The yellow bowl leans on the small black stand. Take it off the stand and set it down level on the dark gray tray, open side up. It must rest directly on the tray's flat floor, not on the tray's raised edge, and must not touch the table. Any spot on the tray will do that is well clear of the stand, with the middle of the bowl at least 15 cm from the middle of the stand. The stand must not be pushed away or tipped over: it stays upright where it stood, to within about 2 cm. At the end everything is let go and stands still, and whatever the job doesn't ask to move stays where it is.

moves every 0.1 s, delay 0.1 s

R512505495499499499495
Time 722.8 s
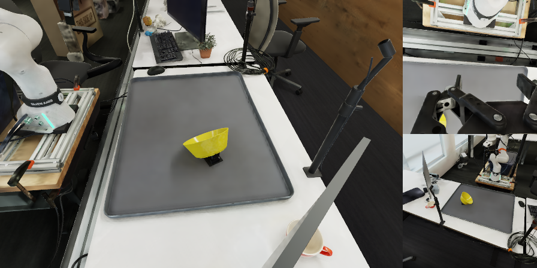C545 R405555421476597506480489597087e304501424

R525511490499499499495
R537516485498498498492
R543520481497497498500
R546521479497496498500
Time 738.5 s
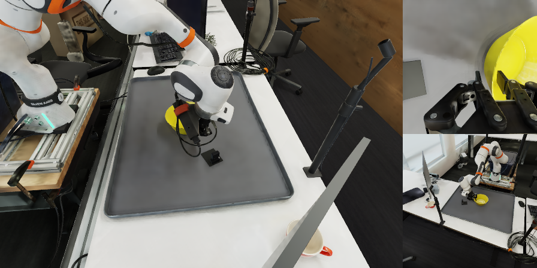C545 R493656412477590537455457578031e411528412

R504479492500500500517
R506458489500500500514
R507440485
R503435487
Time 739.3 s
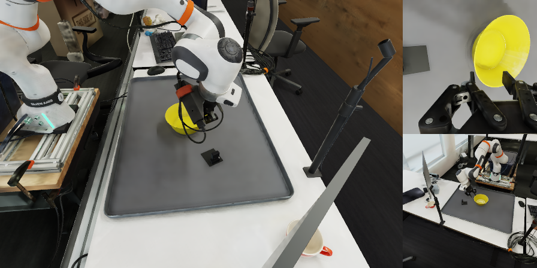C545 R497634409478590538454456577048e406522412

R493499497
R493500497
R494500497
R495499498
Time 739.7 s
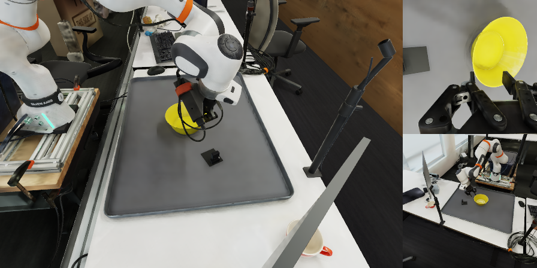C545 R496633408477590538455456578048e406522412

R497498499
R498498500
R499497501
R499498501
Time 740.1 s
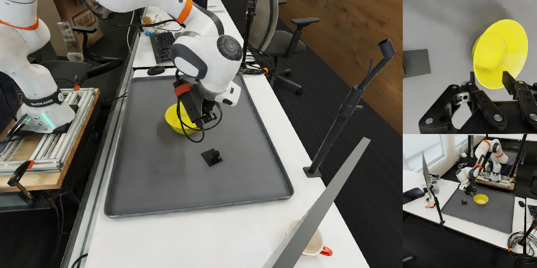C545 R495634408477590537455456578048e406521412

hold
hold
hold
hold
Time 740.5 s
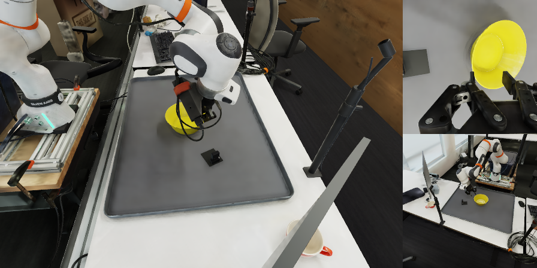C545 R495633408477590537455457578048e405521413

hold
hold
R502501500
R502501500
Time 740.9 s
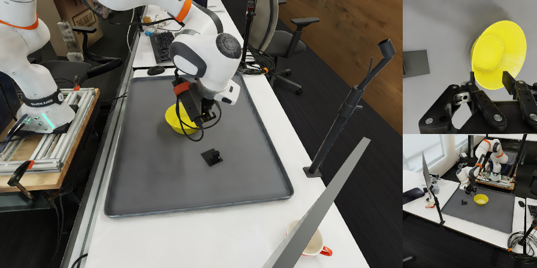C545 R495633408477590537455456578048e405521413

R502501500
R502501500
R502501500
hold
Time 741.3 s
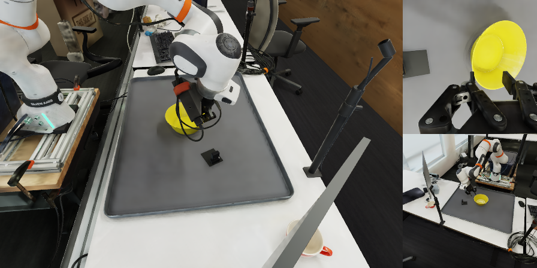C545 R495633408477590537455457578048e405521413

hold
hold
hold
hold
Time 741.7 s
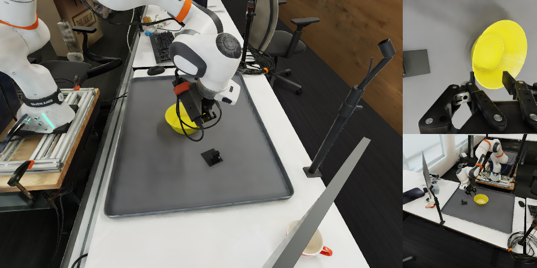C545 R495633408477590537455457578048e405521413

done
